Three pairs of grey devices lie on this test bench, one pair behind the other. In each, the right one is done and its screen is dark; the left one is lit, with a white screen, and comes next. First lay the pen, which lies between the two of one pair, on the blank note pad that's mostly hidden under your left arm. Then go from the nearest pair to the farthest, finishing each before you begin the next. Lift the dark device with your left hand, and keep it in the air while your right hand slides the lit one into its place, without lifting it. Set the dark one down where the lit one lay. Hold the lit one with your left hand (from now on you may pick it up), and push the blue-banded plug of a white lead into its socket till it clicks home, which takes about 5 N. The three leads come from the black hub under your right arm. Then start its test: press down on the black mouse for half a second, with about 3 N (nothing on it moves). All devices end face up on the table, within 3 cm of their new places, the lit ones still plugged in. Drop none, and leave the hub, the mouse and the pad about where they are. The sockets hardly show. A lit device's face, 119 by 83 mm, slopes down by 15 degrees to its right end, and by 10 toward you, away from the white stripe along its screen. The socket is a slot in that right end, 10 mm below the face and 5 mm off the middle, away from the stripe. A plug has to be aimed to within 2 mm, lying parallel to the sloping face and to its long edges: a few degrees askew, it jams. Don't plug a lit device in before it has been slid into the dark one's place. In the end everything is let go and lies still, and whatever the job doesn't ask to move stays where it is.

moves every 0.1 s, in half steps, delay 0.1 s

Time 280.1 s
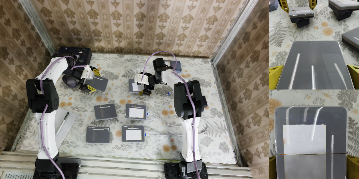C558 R511714385433573512493478597083 L454699380581557489478513403083

R570516474489504481490 L555538508504514500490
R567516476489504481490 L538530511504510500490
R564518475487506482490 L522532511506506499490
R565518477487506482490 L511528512506502499490
R565518477486506480490 L506522510508502498490
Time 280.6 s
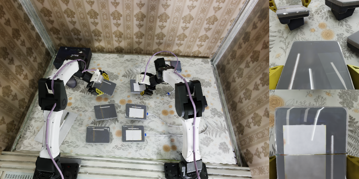C558 R512714385433573511492478597083 L461707381581557484472513405083

R565516477486506480490 L505528504
R561518477487508482490 L504532500
R546516476487506485490 L504532500
R523514476489504488490 L505526502
R507514475490500490490 L505522502
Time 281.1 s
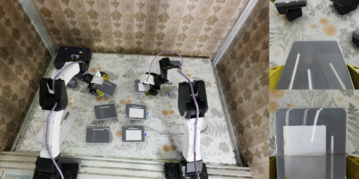C558 R520714385437576512493479598083 L461712381581557484472514405083

R504512475491500492490 L504522500
R501512477490500494490 L503520498
R497510479491500496490 L503518498
R495512480490500499490 L503516498
R495512480490500499490 L503510498
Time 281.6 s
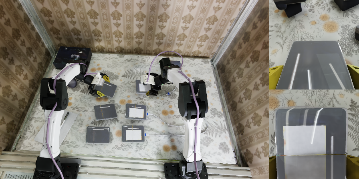C558 R521714385439578512493479598083 L461715381581557485472514405083

R495510480490500499490 L503508498
R495510482490498499490 L503506498
R495512482490498499490 L503506498
R495510482490498499490 L503506498
R495510482491498500490 L503506498
R496510484493498499490 L503504498
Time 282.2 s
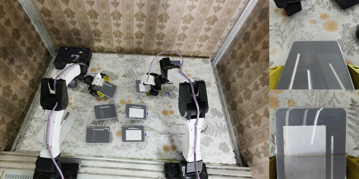C558 R521714384439578512494480598083 L461715381581557485472514405083

R497510483493500499490 L503500498
R498510485493500499490 L503500498
R500510484493500499490 L503500498
R498510485493500499490
R498510485493500499490
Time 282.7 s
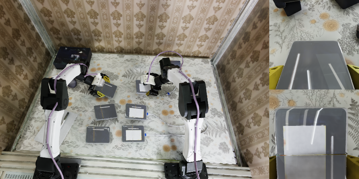C558 R521714384439578512494480598083 L461716381581557484471515405083

R498510485493500499490
R498510485493500499490
R498510485493500499490
R498510485493500499490
R498510485493500499490
R498510485493500499514 L501500497498498501514
R498510485493500499511 L501500497498498501510
R498510485493500499510 L499500498498500501509
R492500493496498505500 L498494505
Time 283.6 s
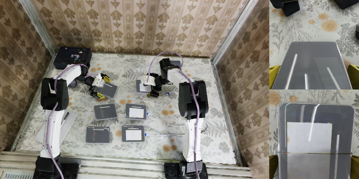C558 R522716383441580511494482598094 L462717380581556483471514405092

R492500493496498505500 L497492506
R492500493496498505500 L497492506
R492500493496498505500 L496494505
R492500493496498505500 L496494505
R497484495496498505500 L502482499
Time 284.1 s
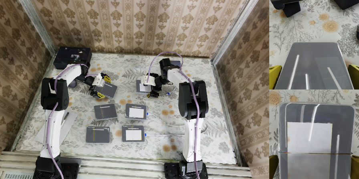C558 R522716383441580511494482598094 L462716381581556484471516406092

R503468496 L507468496
R524450498 L517446493
R538432506499498507500 L527424492
R560432517504498511500 L545416491499494498500
R573432532510496513500 L559412490502488495500
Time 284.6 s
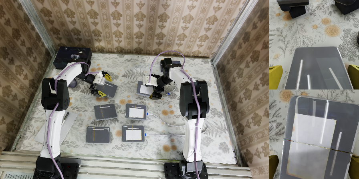C558 R529714377445583501493495600094 L465711381581556483471513405092

R561438544518496515500 L554418495506486494500
R557456548520492519500 L563430506510482490500
R553478546516490521500 L573446516510478485500
R559492545513490523500 L582456520511474482500
R562500545514492524460 L594450525514472481500
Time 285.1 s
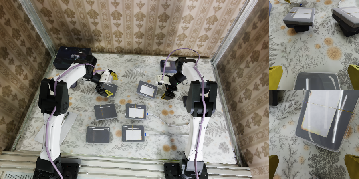C558 R546711375445583491492506600094 L478704377583554489480511403092

R559500545516492525460 L598440532520470478500
R552502544518492524466 L597430537524468477500
R535502549522494522486 L595432543525468479500
R522502552525496520493 L594436548526466481500
R511502556529498518500 L587440549524466482500
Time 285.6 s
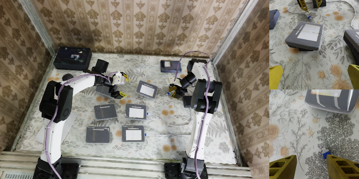C558 R558715372441579481489515598041 L495703376588548499492511401092

R502496561532500516500 L577450546523470485500
R500492564533502514500 L562458545521476488500
R496490566535504513500 L550470543520480491500
R495490569535506513500 L540482542517482493500
R495490569535506513500 L535488542518484495500
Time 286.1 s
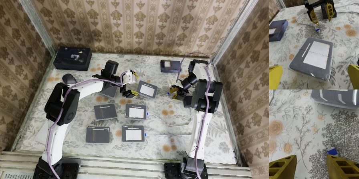C558 R559716371440577479486516598041 L509699378590543509502515401092

R495490569535506513500 L529492539516486496500
R494490567532506512500 L525492536516486496500
R496496562529506511500 L524490535516488496500
R495502549525504509500 L524490535516488496500
R496506537519502505500 L526490534518490495500
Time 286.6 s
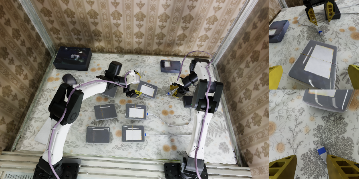C558 R559714376437576486487507599041 L513701379590543510504515401092

R497506527514502504500 L523490533516490496500
R498506517510500501500 L519488533516490496500
R500504509 L513486532516490496500
R502502503 L509484529516490496500
L508486530516490496500
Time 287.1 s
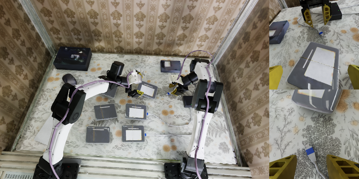C558 R559715379435576492488500599041 L515701380590543510504515401092

R500502496 L508486530516490496500
R500500496 L508486530517490497500
R500500496 L508486526516492496500
R500500496 L508486518513494495500
R500500496 L505488513510496497500
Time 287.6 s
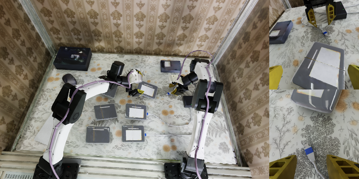C558 R559715380435576492487499599041 L515701382590542515508519402092

R500500496 L504492507505498497500
hold
hold
hold
L498504497
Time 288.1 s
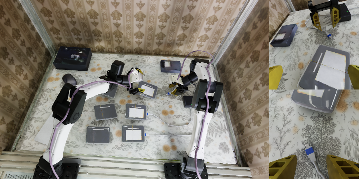C558 R559715379435576492487500599041 L516699384590540518510522403092

L498504497
L498504497
L498504497
L498504497
L498504497
L498504497
L502502495499510503500
L502498492499520503500
L504498486500534504500
L504498479500546504500
L502504471500552504500
L493514467497552506500
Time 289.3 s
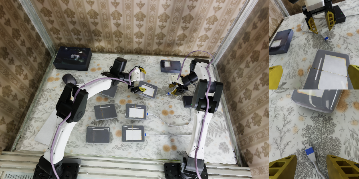C558 R559715379435576492487500599041 L520697385592540505494526404092

L485522465493544508500
L480522465491536508500
L479518466490526506500
L479508471489518501500
L480504477489512501500
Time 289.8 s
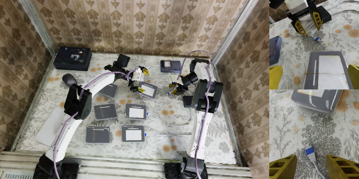C558 R559715379436576492487500599041 L521700382590543490476527407092

L482498485493508499500
L484496488493506499500
L485496490494506497500
L487496493495504498500
L491496496
